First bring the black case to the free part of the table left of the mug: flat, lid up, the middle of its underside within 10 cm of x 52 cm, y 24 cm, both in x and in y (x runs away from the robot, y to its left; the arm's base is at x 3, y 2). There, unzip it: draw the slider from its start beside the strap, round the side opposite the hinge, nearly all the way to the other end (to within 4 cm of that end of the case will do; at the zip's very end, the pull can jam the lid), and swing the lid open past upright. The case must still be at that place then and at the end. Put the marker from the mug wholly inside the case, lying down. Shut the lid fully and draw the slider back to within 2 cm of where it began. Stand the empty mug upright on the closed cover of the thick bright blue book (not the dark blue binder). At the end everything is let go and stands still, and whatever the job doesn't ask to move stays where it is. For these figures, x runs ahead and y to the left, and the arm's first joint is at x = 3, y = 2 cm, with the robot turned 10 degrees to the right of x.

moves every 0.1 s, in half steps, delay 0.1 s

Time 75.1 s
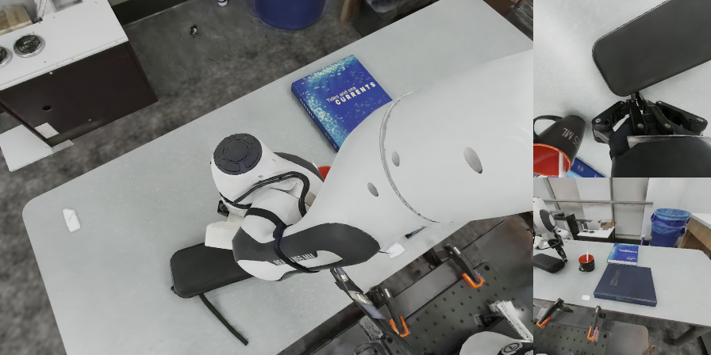C567 R495686299499600499401500513006e567537260

R513496519
R510496513
R506498505
hold
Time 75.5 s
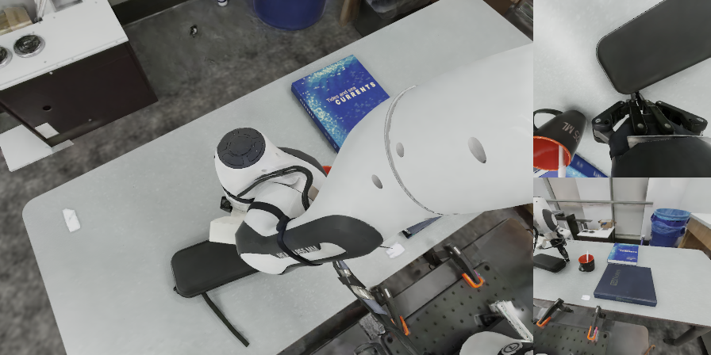C567 R496685301500600500401500511006e568537261

R499498494
R499498494
R498498496
R498498496
R498498496
R500498497
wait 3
R508502499
R517506498
R524508502
R533508504
R542508503
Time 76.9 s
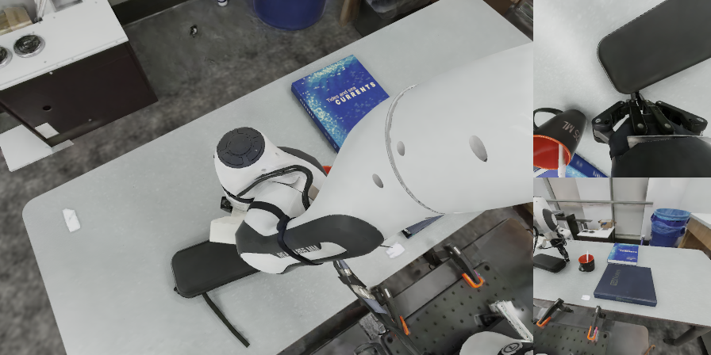C567 R496685301500600500401500511006e568537261

R548508501
R542508498
R538506495502506501494
R535506492502512501494
